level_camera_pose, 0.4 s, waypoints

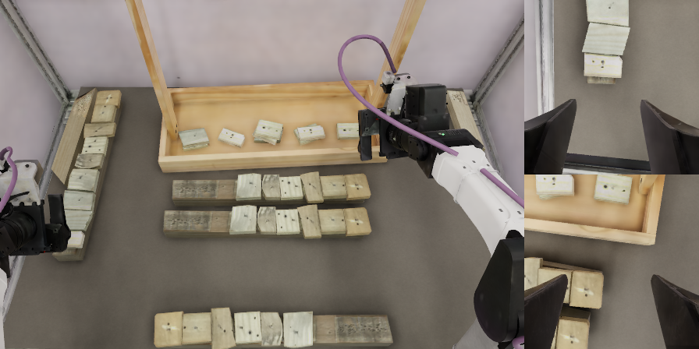R 252 715 497, -14 70 70, 98 2 17, 87. L -411 705 289, -7 77 63, 100 5 5, 69. Camera 875, -1 86 51, 100 1 0
R563679374486570570598502517087 L397676322493577563600505505069

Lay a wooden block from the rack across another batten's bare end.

R555685396505567574600501493087 L406670332499565576600500502080
